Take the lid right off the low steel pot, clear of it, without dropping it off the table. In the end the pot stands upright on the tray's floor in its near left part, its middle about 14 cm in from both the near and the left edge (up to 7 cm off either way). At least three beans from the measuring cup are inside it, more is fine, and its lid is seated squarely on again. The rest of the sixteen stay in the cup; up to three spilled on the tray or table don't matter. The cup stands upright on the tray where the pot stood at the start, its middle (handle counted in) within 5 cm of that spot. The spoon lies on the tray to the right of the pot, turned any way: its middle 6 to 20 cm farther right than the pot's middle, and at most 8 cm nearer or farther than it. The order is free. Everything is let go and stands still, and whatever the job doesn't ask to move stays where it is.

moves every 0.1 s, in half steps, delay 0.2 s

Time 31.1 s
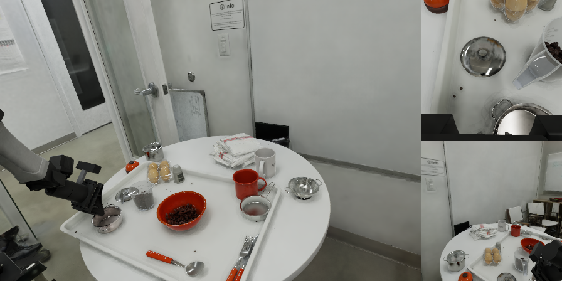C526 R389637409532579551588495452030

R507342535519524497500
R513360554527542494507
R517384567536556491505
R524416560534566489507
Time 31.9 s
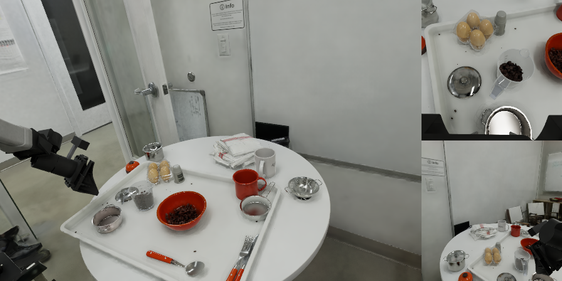C526 R392615411557574536564488424043

R534478559536574485507
R533490563536564487510
R533502563538558487506
R529502551533544493507
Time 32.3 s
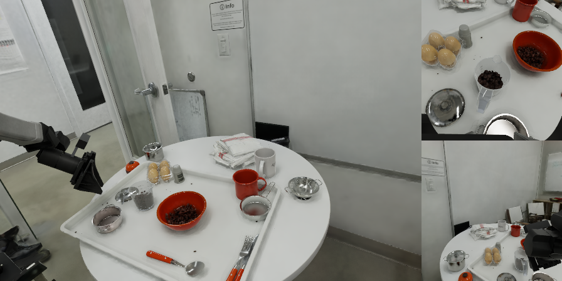C526 R397615414574566515533485407056

R524498542529532494500
R520488531523520497500
R518482527516514498500
R518482519512508500500
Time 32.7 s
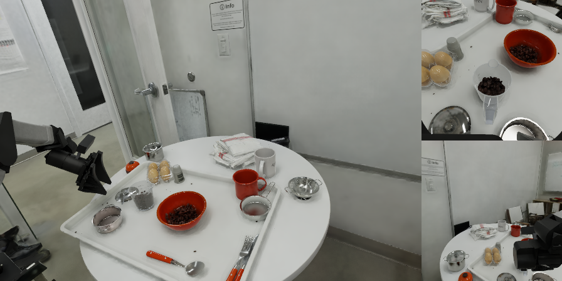C526 R398619420579561507513494401063

R516484516510506501500
R517486510506506501500
R517486510506506501500
R514486512506504501500
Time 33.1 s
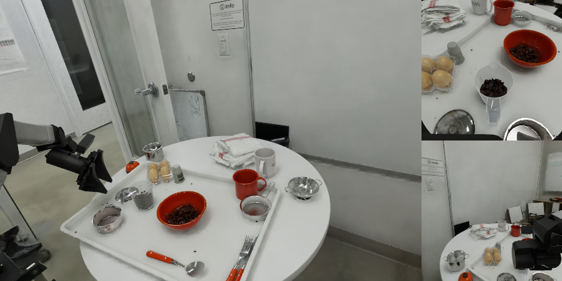C526 R399618421580560507511497401063

R507490509
R502494502
R497496504
hold
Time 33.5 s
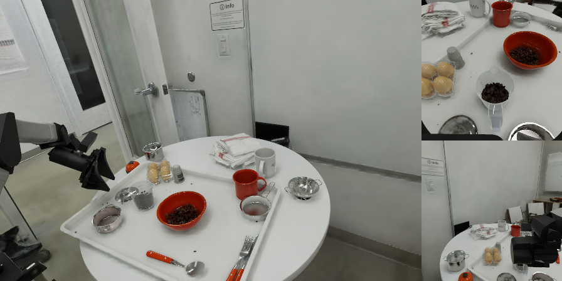C526 R401617422580560507508500400063

hold
hold
hold
hold
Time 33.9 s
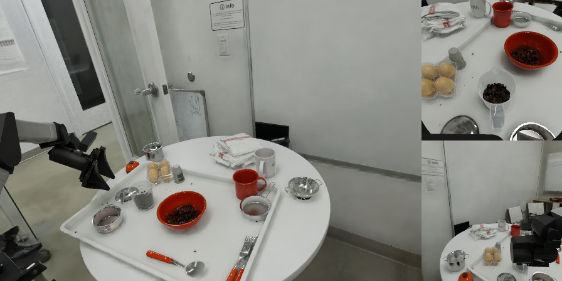C526 R401616423580560507508501400063

R500504498
R504506499
R512516498
R521526495
R536542489492500499500
R548556476486500498500
R548558476486500498500
R542562474484498500500
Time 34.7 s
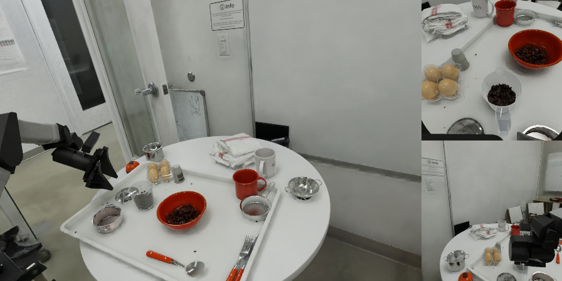C526 R403619426579560510508505400063

R532554474482498499500
R522550473482496499500
R514540476486498500500
R507530477488498500500
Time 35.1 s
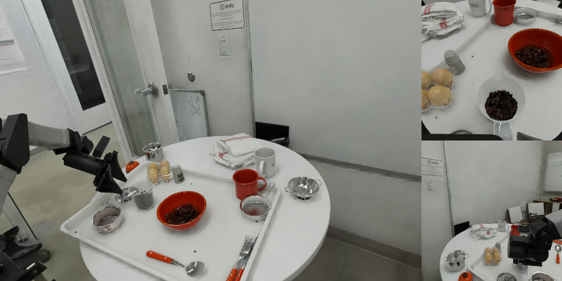C526 R409624426580560508507504400063

R505526477488498500500
R503526476490498501500
R503526476490498501500
R505526477490500501500
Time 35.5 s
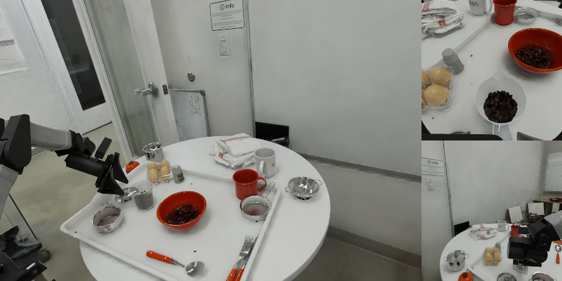C526 R410625426580560508508503400063

R504516484492500501500
R503510490
R501508492
R499508494
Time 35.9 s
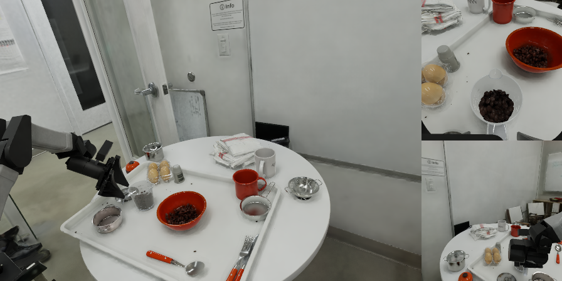C526 R411627424580560506508500400063

R499506496
R498504498
hold
hold
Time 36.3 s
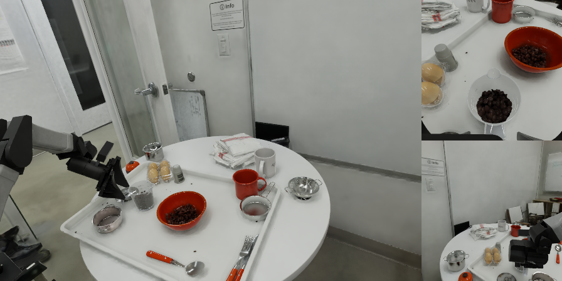C526 R411628423580560506508499400063

hold
hold
hold
R500498502502500500460
R500498502502500500460
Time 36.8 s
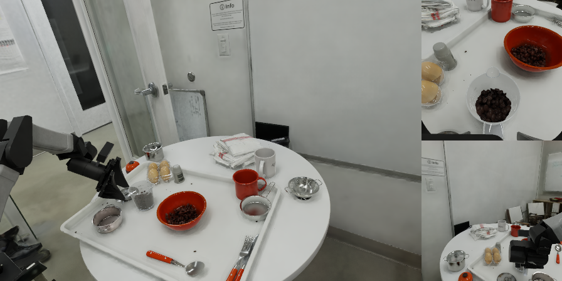C526 R411628423580560505508498400063

R500498500500500500460
R500498500500500500473
R500498502500500500479
R500498502500500500479
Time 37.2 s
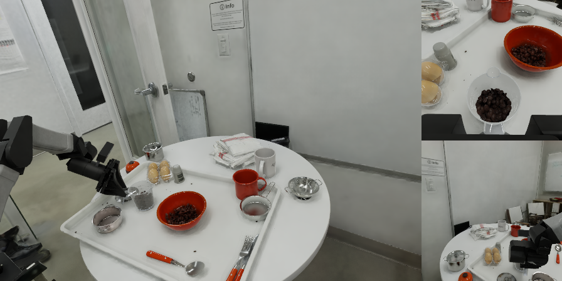C526 R411628423580560505508498400022

R500498502502500500479
R499476510506500499490
R498456514510500499490
R498450512510500499490
R498442512510500499490
R496410512508500499490
R494378513510500499490
R485340522517500508490
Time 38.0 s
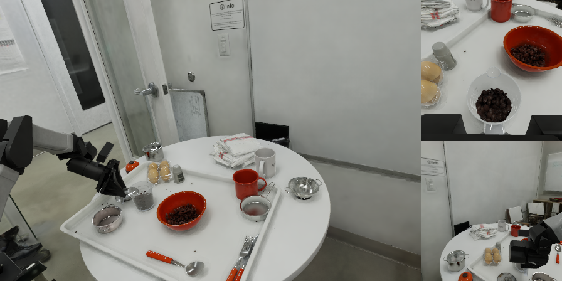C526 R411628421580560504508495400022

R486350540527500508490
R480334540532502515490
R473366522527506526490
R465392503521508539490
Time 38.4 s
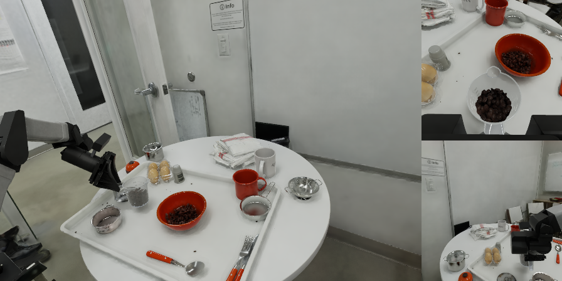C526 R409617419577564500508489401022

R461414503522510547490
R460424498519512551490
R458426498521512553490
R454424500522512556490
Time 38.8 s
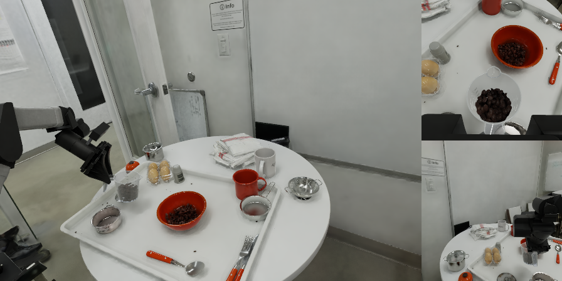C526 R405609415564576496507489401022

R454424498522512556490
R455432492518512555490
R456446486515512555490
R456460482513512554490
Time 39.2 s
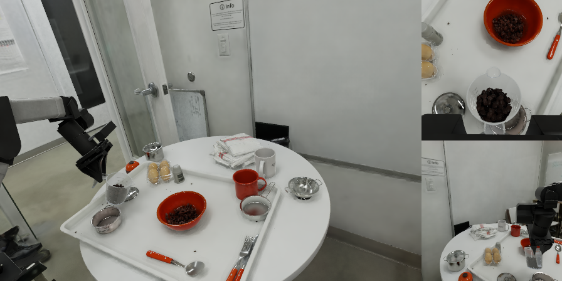C526 R400604413541591495502494400022

R456466484513514554490
R457466488515514555490
R458464494519516553490
R460462494519516553490
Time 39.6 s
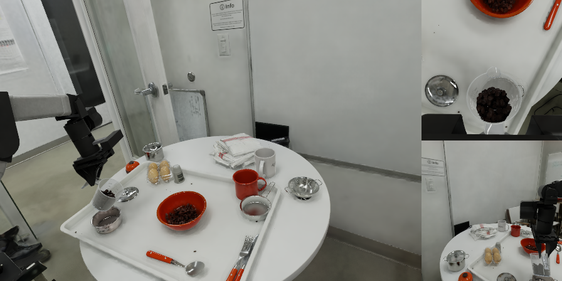C526 R396605409515599492495492400022

R460460494519516551490
R464458499518514545490
R465456501517512539490
R469454504517512535490
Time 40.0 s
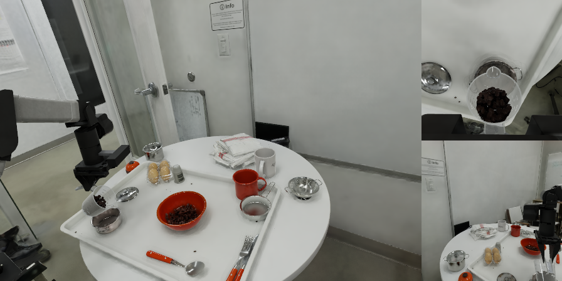C526 R392607406489599494488493401022

R471454504517512535490
R477454505516512529490
R481454507515510524490
R485454508516510518490
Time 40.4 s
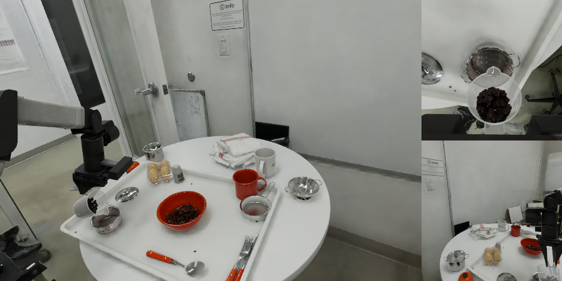C526 R389608404471596497484492402022

R488452510516508512490
R492452511513506508490
R496452514514504504490
R498452514514504502490
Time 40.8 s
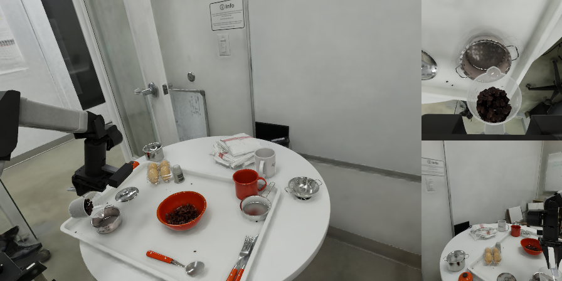C526 R387608403463593499482491402022

R500454514512504500490
R500460512512504500490
R501474508508502499490
R499490504
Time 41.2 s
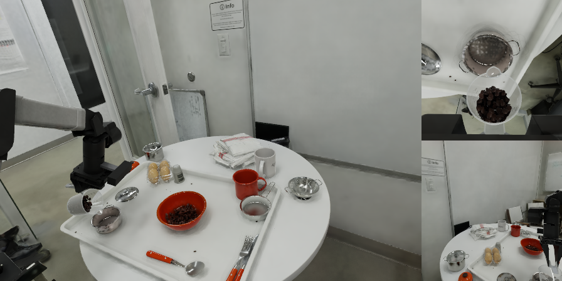C526 R387604404462592502481495402022

hold
hold
hold
hold
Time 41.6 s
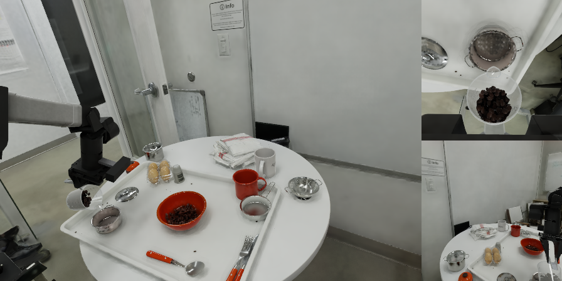C526 R387602405462592505480497402022

hold
hold
hold
hold
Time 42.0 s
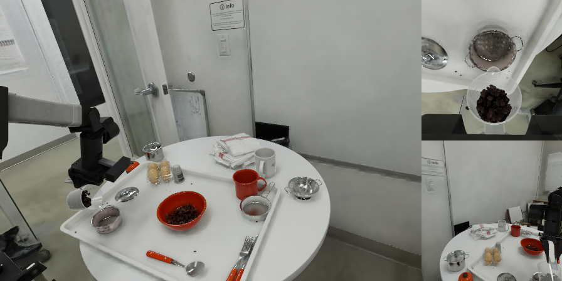C526 R387602405462592505480498402022

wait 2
R502504498500500502490
R502504498499502504490
R506506499501502510490
R510506497502504516490
R518508501506506529490
R520512499509506540490
R521516497509504548490
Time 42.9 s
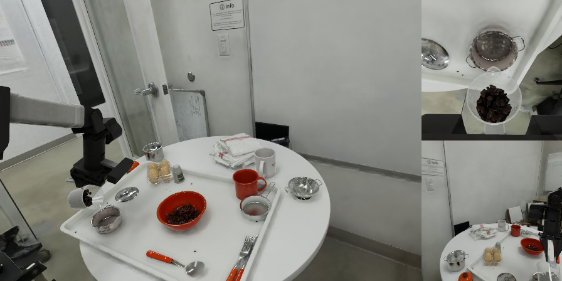C526 R389602406459591508477498403022

R519524493509502552490
R514526490509498552490
R509520491510496546490
R505512493511494538490
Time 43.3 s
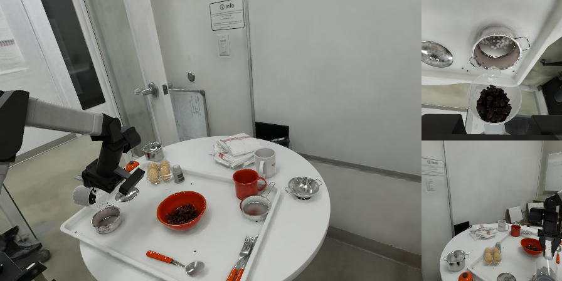C526 R395603406442580516472498404022

R503506496512494532490
R506504501512494528490
R512504504512496526490
R513504508513498522490
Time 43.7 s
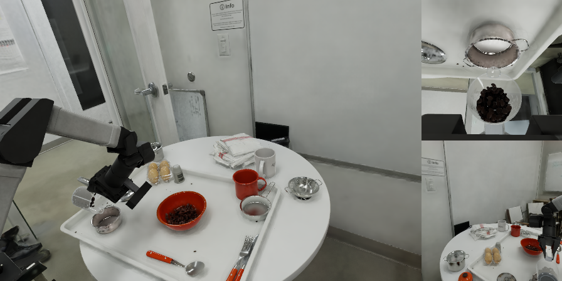C526 R397605403429568518472496404022

R515502508511498520490
R513502508512498518490
R511504510510498512490
R507504509509498509490
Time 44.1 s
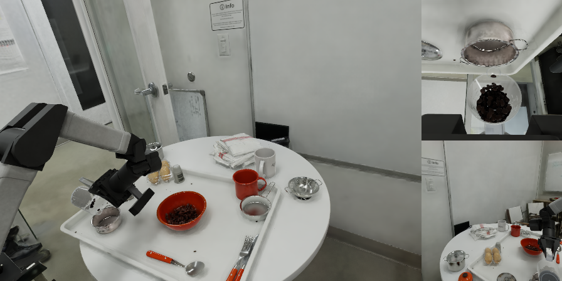C526 R399605402422560519473496404022

R505504511505498507490
R505504511505498505490
R505506509
R503508506
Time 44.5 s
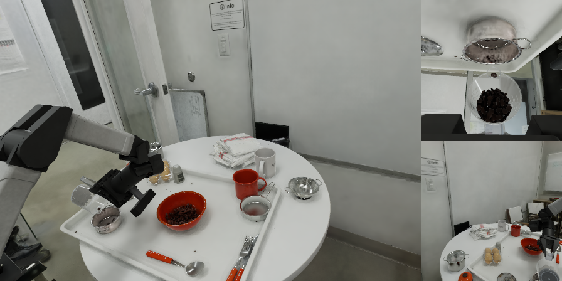C526 R399605403420557520474498403022

R503508506
R501504504
hold
hold
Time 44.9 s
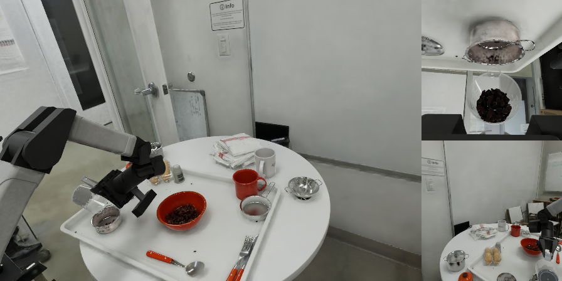C526 R399606403419556520475499403022

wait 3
R502492500502502498490
R504482503505502497490
R502482502501500492490
R502482500500498488490
R502476500496496473490
R502468500494494459490
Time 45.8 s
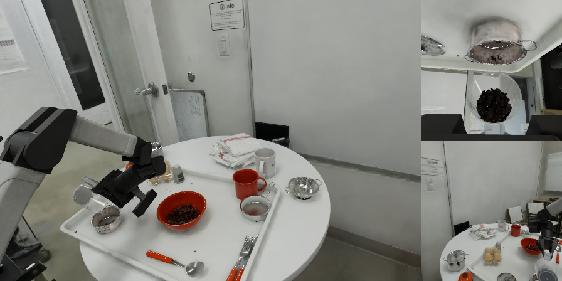C526 R400606404419555521474499403022

R506456503492492442490
R509446507491490434490
R526450518496488427490
R545460523501486421490
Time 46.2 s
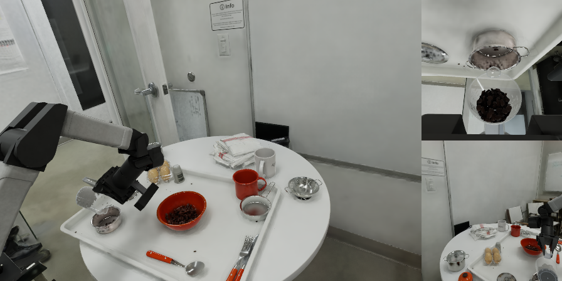C526 R402604403429569516477498403022

R577474529507484418490
R596478534512480417490
R612478540514478415490
R616486539512474417490
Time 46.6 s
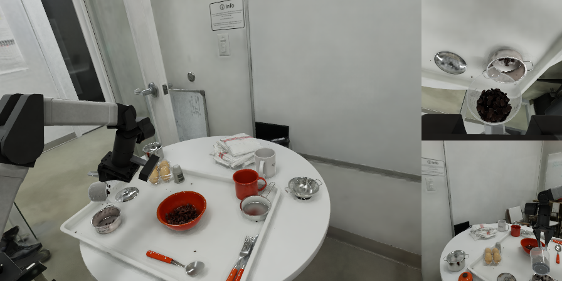C526 R409599408455589513485507401022

R620504535506476418490
R625520534500478417490
R632522535498482417490
R640516538496484415490
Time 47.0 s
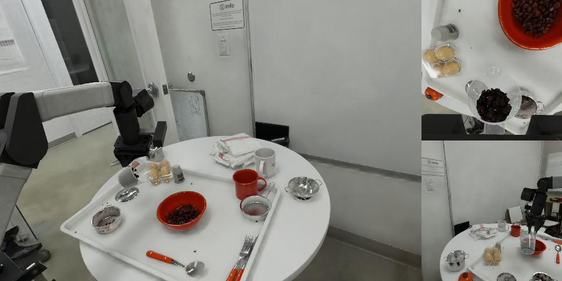C526 R426594416491598520501520402022

R645510535494488412490
R647508531492494412490
R647514519486500413490
R646516512482506413490
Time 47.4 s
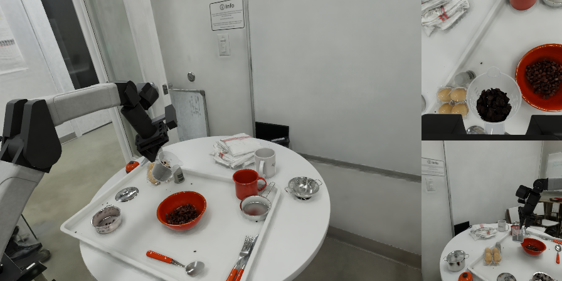C526 R446597425528593525517521404022

R636532507479510416490
R628550498477514422490
R585590482473514446490
R549628469470512468490
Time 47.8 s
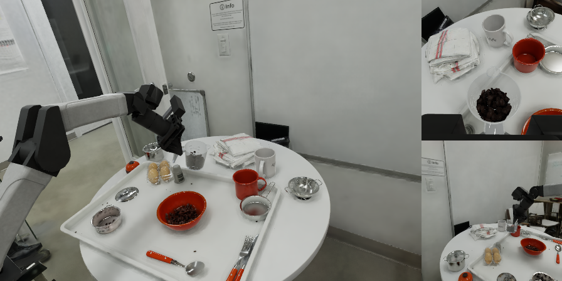C526 R468598434564571528524516404022

R523636465472510484490
R510624469477508491490
R506592475485506494490
R505568478491506493490
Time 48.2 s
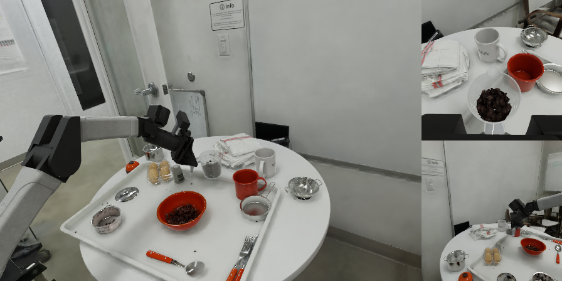C526 R476615434576562521524505403022

R503550480493506493490
R503546478491506495490
R501540478488506496490
R501532478490506497490
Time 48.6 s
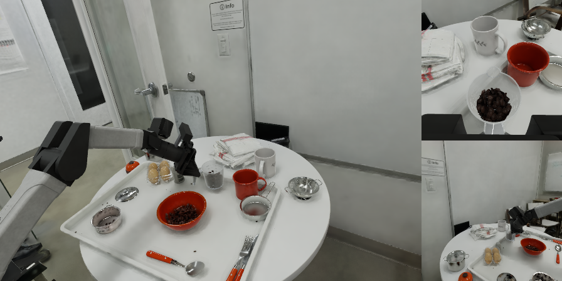C526 R477624434576561521524504403022

R503522480493506495490
R503514482493506495490
R503512482493506495490
R503512482495506495490
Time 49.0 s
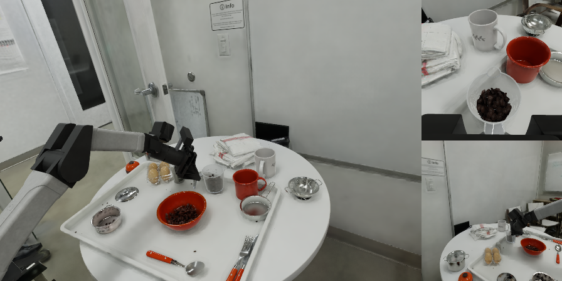C526 R476627433576562520524502403022

R502512484495506495490
R500510488494504497490
R499504494
R498502498
